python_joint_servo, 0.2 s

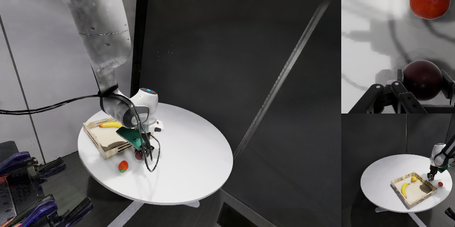R joints -15 44 5 -118 -10 161 -2, 561 -81 24, 0 0 -100, -2 100 0, 54. Camera 196 -428 532, 77 47 -44, 59 -78 20
arm.servo_j([-0.257, 0.768, 0.091, -2.051, -0.170, 2.816, -0.041])
arm.gripper.move(0.054)

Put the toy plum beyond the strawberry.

arm.servo_j([-0.256, 0.766, 0.089, -2.049, -0.168, 2.813, -0.036])
arm.gripper.move(0.014)
